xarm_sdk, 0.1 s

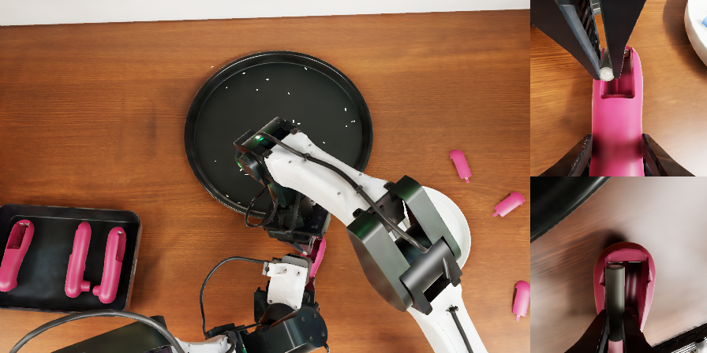R 251 -6 41, -38 -20 -90, -24 -92 31, 9. L 191 2 34, 70 -35 -63, -27 -94 22, 31. Camera 29 37 925, 37 3 -93, 0 -100 -3
right.set_servo_cartesian([251.3, -5.6, 41.1, 161.1, 17.7, -20.3])
right.set_gripper_position(83)
left.set_servo_cartesian([191.3, 2.1, 33.6, 160.6, -48.3, -1.4])
left.set_gripper_position(275)

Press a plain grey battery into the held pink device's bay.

right.set_servo_cartesian([256.7, -4.6, 56.5, 163.1, 15.8, -19.2])
right.set_gripper_position(0)
left.set_servo_cartesian([191.3, 2.1, 33.7, 160.7, -48.4, -1.4])
left.set_gripper_position(162)
